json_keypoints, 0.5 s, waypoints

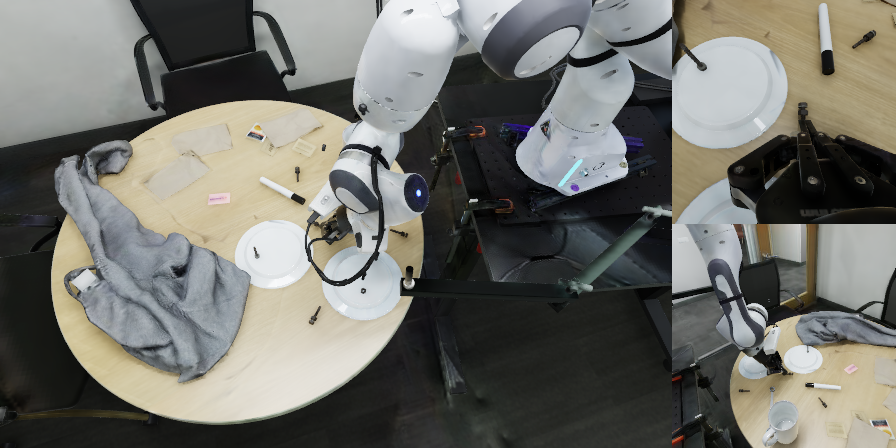R 483 -29 29, 45 -38 -81, -65 -76 0, 5. Camera 546 524 925, -9 -53 -85, -99 16 0
{"arm": {"points": [428.7, 17.2, 125.8, 490.6, -19.3, 28.9, 474.5, -38.0, 28.8]}}

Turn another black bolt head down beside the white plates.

{"arm": {"points": [424.1, 19.7, 183.0, 489.3, -23.9, 91.7, 472.8, -34.3, 87.1]}}
